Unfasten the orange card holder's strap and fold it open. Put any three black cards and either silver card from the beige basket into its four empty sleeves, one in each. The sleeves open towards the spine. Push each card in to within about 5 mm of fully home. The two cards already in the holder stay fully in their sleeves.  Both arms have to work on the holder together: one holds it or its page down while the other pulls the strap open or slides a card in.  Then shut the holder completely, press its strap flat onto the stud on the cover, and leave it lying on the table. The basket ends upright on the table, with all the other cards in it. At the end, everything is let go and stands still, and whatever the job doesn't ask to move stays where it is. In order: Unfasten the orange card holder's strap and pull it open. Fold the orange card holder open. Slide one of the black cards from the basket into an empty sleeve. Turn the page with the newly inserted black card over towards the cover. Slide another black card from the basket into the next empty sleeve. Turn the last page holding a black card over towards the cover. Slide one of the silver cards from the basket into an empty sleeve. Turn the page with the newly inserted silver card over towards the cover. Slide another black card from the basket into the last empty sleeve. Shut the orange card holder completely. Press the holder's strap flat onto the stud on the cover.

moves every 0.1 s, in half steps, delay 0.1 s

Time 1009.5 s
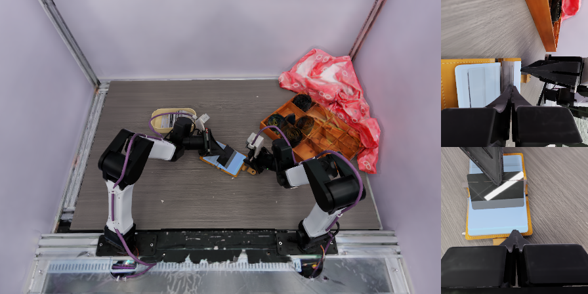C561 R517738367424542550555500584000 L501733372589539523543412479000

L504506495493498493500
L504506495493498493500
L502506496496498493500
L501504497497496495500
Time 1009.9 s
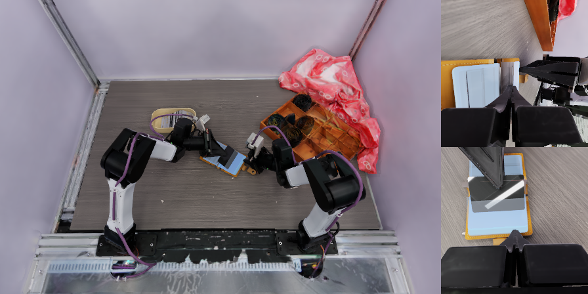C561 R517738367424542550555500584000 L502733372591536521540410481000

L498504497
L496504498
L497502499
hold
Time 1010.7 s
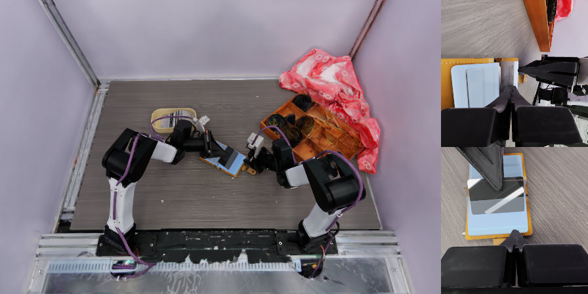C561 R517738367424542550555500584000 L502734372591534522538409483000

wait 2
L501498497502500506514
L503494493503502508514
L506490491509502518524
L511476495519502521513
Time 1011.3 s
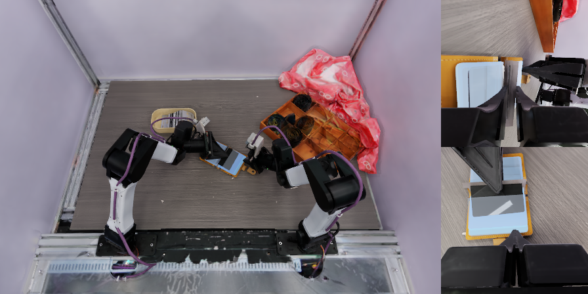C561 R517737367424542550555500584000 L502736371590539522542411484016

L511472498525502531517
L509478499527502538510
L508480502530502543513
L505486504530502547507
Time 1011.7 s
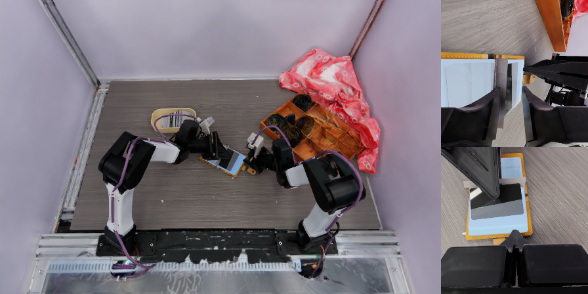C561 R517737367424542550555500584000 L504735369583550526556421475034

L503490505532502549507
L500496504530500550500
L497496507524500537500
L493494507515500523500
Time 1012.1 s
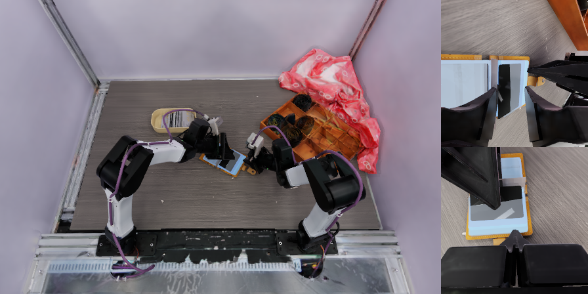C561 R517737367424542550555500584000 L505735369570563533571439464041

L493492507508500512500
L492490505504500507500
L492488505
L493488504
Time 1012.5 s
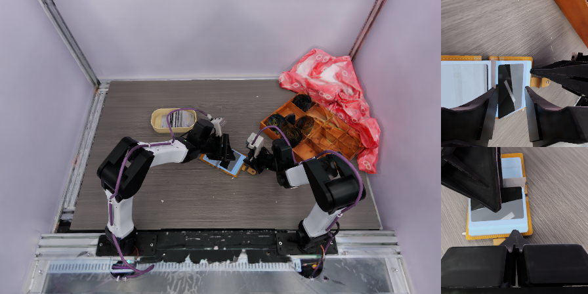C561 R517737367424542550555500584000 L505736369569564534573443462041

L493490504
L493490504
L496488505
L499488506
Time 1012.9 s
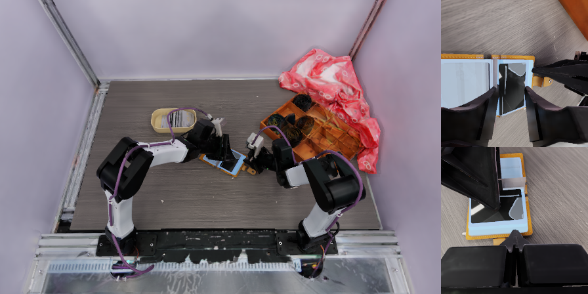C561 R517737367424542550555500584000 L504736369566566534574445462041

L503488505
L506488506
L508488505501502494500
L511492502507500503500
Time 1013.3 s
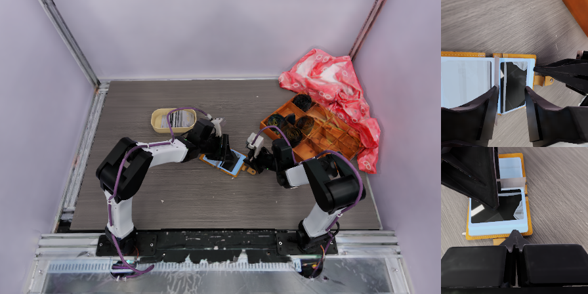C561 R517737367424542550555500584000 L504736368566567534575446462041

L514494503512500511500
L516498502516500521500
L517500501521502525500
L517500501522502526500
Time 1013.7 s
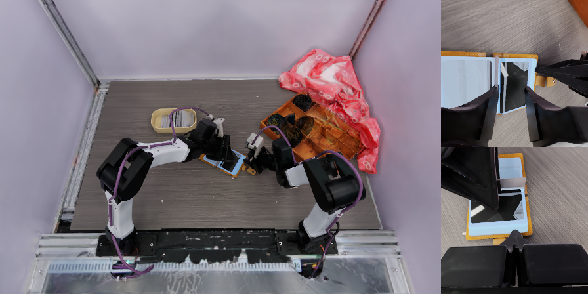C561 R517737367424542550555500584000 L504736368560571537579454460041

L517504504522500526500
L517504504519500526500
L518506502518500524500
L515508505514500517500
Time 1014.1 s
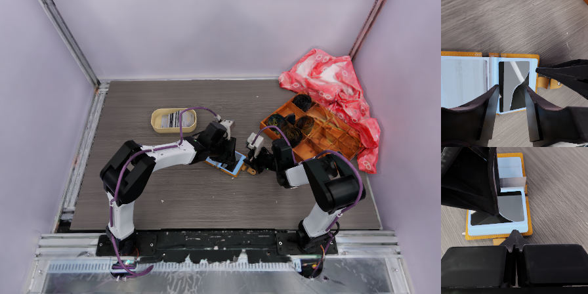C561 R517738367424542550555500584000 L505736368550575543584469456041

L510512505509500511500
L510514505
L512516504
L514514503
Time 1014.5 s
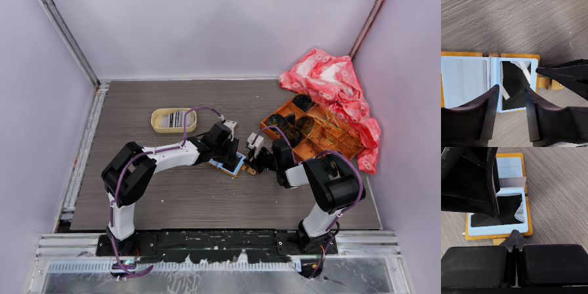C561 R517738367424542550555500584000 L505735368546576546586475455041

L517514504
L517512504
L513506506
L510498508
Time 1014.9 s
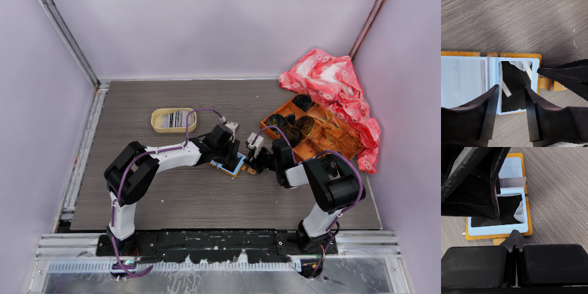C561 R517737367424542550555500584000 L506737367546577545586476455041

L508498505
L507498503
L506498501
hold
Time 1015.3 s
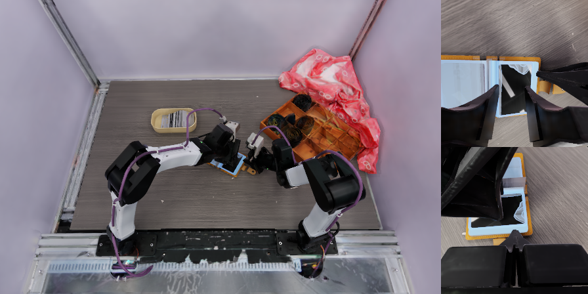C561 R517737367424542550555500584000 L506737368546576546586476455041

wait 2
L500496500
L498492501
L497488502
L495484503
L492472503
L492458503
L491448504
L489438505
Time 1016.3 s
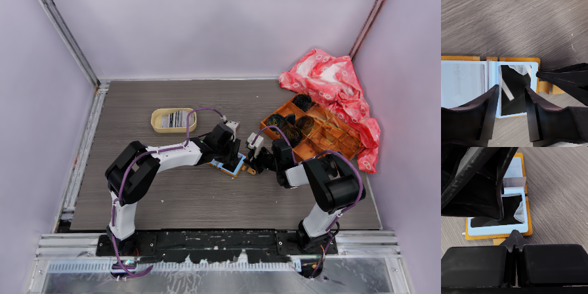C561 R517738367424542550555500584000 L506737368546576546586476455041

L491440504
L492444503
L494448502501500494500
L496450500503500493500
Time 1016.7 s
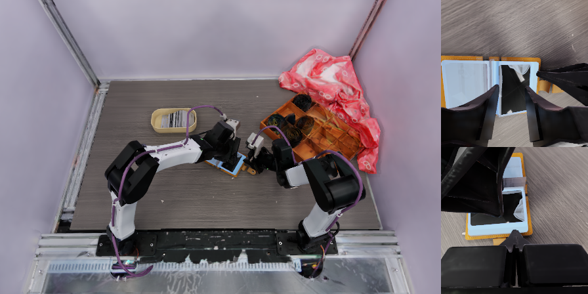C561 R517738367424542550555500584000 L506736369544577545586477455041

L496450500503500493500
L497454499503500493500
L498470501
L495500496
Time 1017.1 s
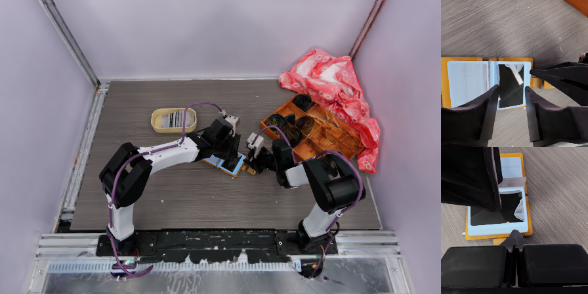C561 R517738367424542550555500584000 L507726369549573548585474453041

L490524495493500504500
L488530493493500507500
L491526497494498506500
L492524498496498505500
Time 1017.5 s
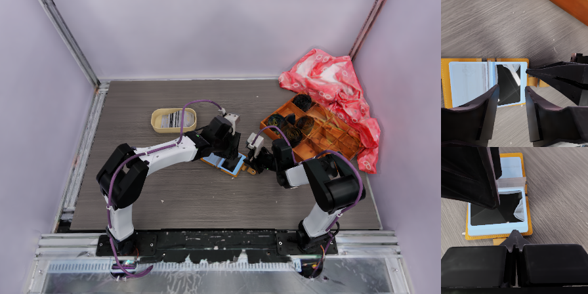C561 R517738367424542550555500584000 L506726369549574547585474453041

L494522499
L496522500
L496520500
L496514500
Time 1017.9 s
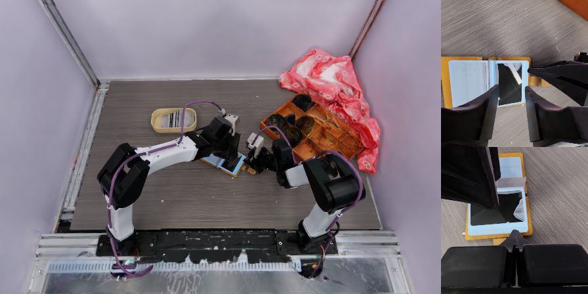C561 R517738367424542550555500584000 L506728369547575546585475454041

L497506499
hold
L502496503
L502496503
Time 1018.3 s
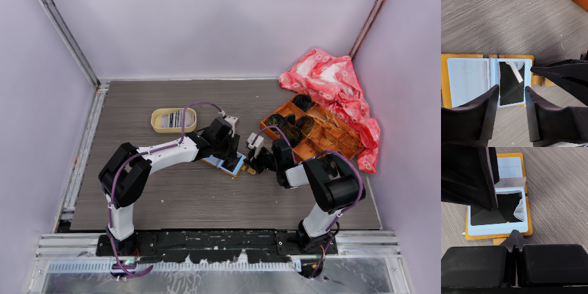C561 R517738367424542550555500584000 L505730368547576545585475454041

L502494503
L502496503
L504494502
L502496503
L503496501
L503496501
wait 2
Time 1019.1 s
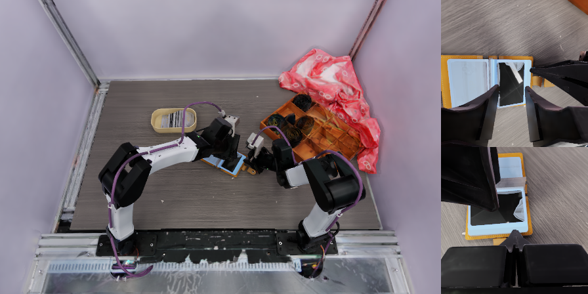C561 R517738367424542550555500584000 L506729368547576546585475454041

R500488500 L472492509498498489460
R500478500 L446486516496498479460
R500476500 L440482518495496477471
R498466501 L440458525497498469500
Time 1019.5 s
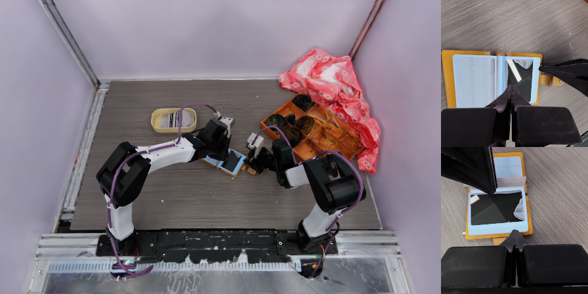C561 R517738366425543549555501583000 L497734370546577544587471460000

R496454505 L453436526503502460500
R493448512507500503500 L468440513502506463500
R492450517509500503500 L458448513499506462500
R489450524513498506500 L454450518500506460500
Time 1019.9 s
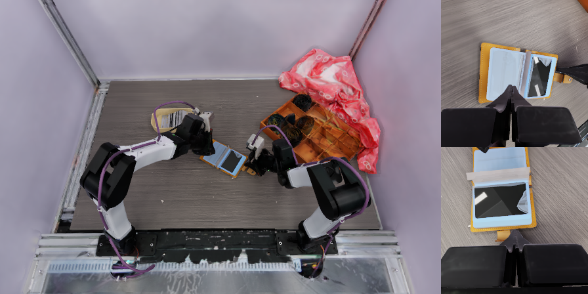C561 R519738363426548547556505583000 L487730374554571546584459464000

R487450528516498506500 L463456510499508465500
R485450529516498506500 L453462516499506462500
R485450529517498508500 L455462519501508461500
R485450529517498508500 L467468512502508466500
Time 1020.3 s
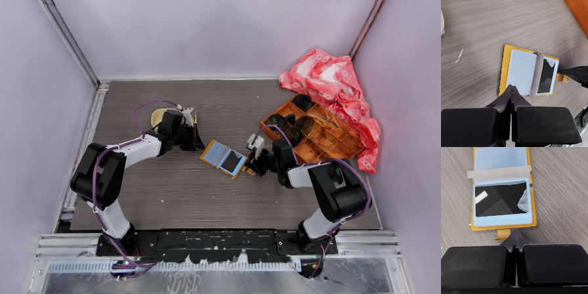C561 R519738363427549547556505583000 L477729378562564545578446469000

R485450529517498508500 L461474513500508464500
R486452530517498508500 L468478513502508466500
R488454529519498507500 L469484511502510466500
R490462525516498506500 L480492506500510474500
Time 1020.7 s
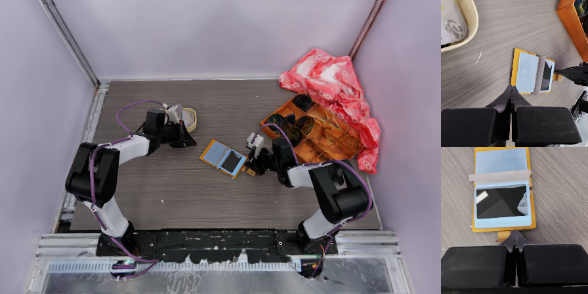C561 R518735364426548547556504583000 L469727382569555547571436471000

R494474516510498505500 L493508500496510476500
R495484510508498505500 L505516492496510479500
R497490507507498503500 L506520491496510479500
R498494504 L503520491497508481500
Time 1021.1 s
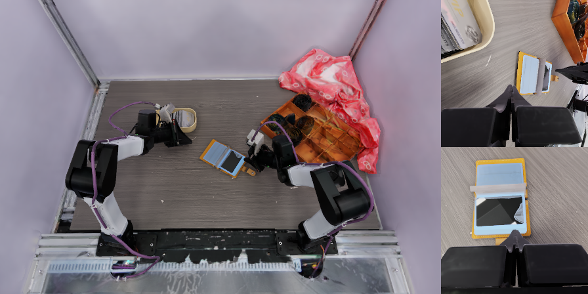C561 R517732366425544549555501583000 L466729383573550546565430472000

L501512497499508484500
L502508496500508486500
R503504498 L503506498500508486500
R503506498 L503510493499506484500
